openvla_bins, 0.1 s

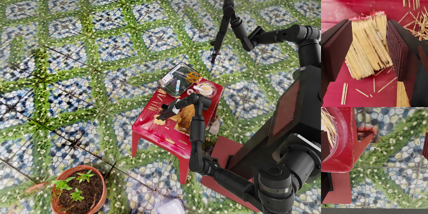R 383 -341 1426, 0 55 83, 44 -75 49, 86. L -5 56 1303, -47 28 84, 42 -77 48, 35. Camera 1192, 1 -53 -85

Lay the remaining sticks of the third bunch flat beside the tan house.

128 128 128 128 128 128 255 116 115 138 128 127 127 128
